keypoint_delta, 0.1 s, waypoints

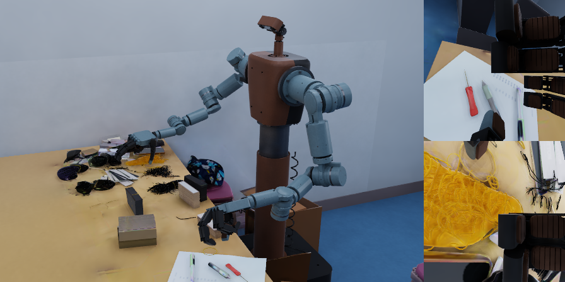R -369 858 2073, -3 100 -6, 99 3 14, 141, tips -80 -44 123, -124 -202 94, -99 -214 89, -14 -81 60, 5 -92 53. L 23 787 1227, 13 90 -42, -69 -22 -69, 46, tips -74 76 107, -79 131 114, -56 143 112, -12 83 61, 8 91 52. Camera 893, 0 34 94, 100 0 0

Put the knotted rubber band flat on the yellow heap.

R500501501495498499504500501t500499500i500500500m500500500r500501498l500500500 L499501501500498495505499502t500501500i500499500m500499500r500500500l500500501
